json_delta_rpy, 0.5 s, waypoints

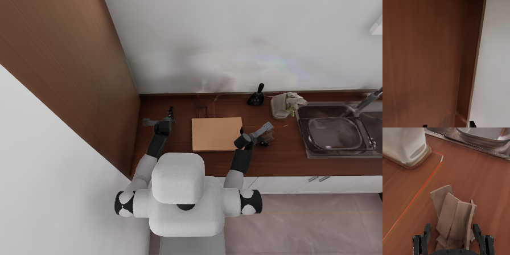R 444 -468 53, 35 -67 -65, -90 -44 -3, 70. L 610 107 105, 75 -15 -64, 66 7 75, 70. Camera -136 -35 1255, 49 2 -87, -1 -100 -2

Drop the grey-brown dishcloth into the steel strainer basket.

{"right": {"position": {"x": -1.7, "y": -2.2, "z": -12.8}, "rotation": {"roll": -1.1, "pitch": 0.6, "yaw": 0.3}, "grip": 0.23}, "left": {"rotation": {"roll": 0.1, "pitch": 0.0, "yaw": 0.0}}}
